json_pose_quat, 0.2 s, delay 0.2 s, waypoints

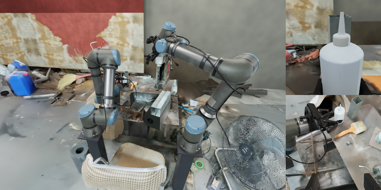R 388 -20 514, 24 44 -87, 90 -43 4, 68. L 544 256 212, 96 0 -27, 0 -100 0, 50. Camera -676 -146 906, 82 14 -55, 17 -99 0
{"right": {"position": [0.388, -0.020, 0.514], "rotation": [0.123, -0.815, -0.518, -0.228], "gripper": 0.068}, "left": {"position": [0.544, 0.256, 0.212], "rotation": [0.002, 0.796, -0.001, 0.606], "gripper": 0.050}}

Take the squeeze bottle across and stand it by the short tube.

{"right": {"position": [0.389, -0.020, 0.514], "rotation": [0.117, -0.814, -0.522, -0.228]}, "left": {"position": [0.545, 0.256, 0.202], "rotation": [0.002, 0.795, -0.001, 0.606], "gripper": 0.011}}
